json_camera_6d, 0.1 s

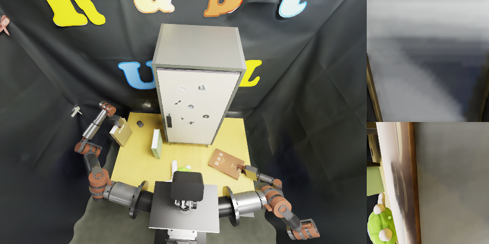R 476 394 1333, -74 -18 65, 38 68 62, 72. L -544 32 1304, -2 51 86, 94 30 -16, 38. Camera 1396, 2 -51 -86
{"right": {"position": [0.476, 0.394, 1.333], "rotation": [0.552, -0.710, 0.437, 0.384, 0.682, 0.623], "gripper": 0.072}, "left": {"position": [-0.544, 0.032, 1.304], "rotation": [0.338, -0.804, 0.489, 0.941, 0.300, -0.157], "gripper": 0.038}}

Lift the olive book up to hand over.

{"right": {"position": [0.488, 0.401, 1.329], "rotation": [0.554, -0.706, 0.441, 0.379, 0.686, 0.622], "gripper": 0.072}, "left": {"position": [-0.545, 0.032, 1.304], "rotation": [0.338, -0.804, 0.489, 0.941, 0.300, -0.157], "gripper": 0.034}}
